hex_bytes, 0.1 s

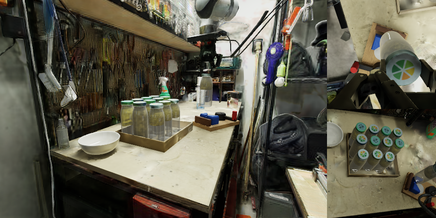R 213 -9 818, -2 100 -2, -76 0 65, 52. Camera 262, 0 19 98, 100 1 0

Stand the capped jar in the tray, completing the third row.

87A86082B80680371EDD3
